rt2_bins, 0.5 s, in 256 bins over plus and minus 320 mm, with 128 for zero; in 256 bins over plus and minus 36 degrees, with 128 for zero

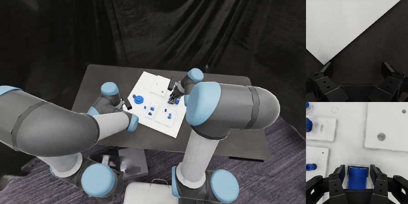R 512 -66 39, 10 33 -94, 96 -27 1, 45. L 349 239 18, -11 -6 -99, -86 -49 12, 85. Camera -87 49 963, 52 0 -85, 4 -100 3

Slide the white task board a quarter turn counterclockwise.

0 129 128 152 128 127 128 109 136 126 151 128 128 128 0
